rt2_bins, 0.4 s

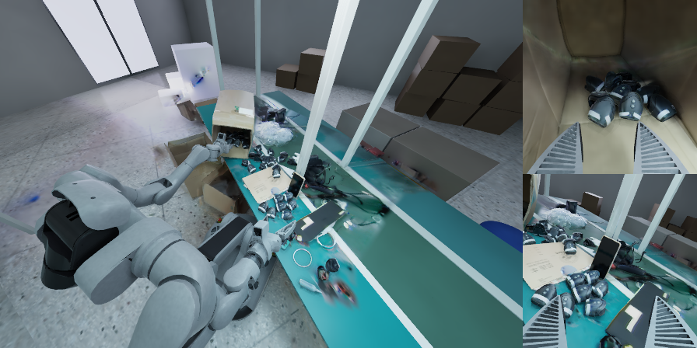R 356 -255 186, 92 1 -40, 14 -94 31, 119. L 751 358 109, 78 38 -49, 36 -92 -15, 74. Camera -2 -358 871, 59 33 -73, 50 -87 1

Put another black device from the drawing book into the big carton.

0 128 128 128 128 128 128 3 114 114 130 128 128 119 93
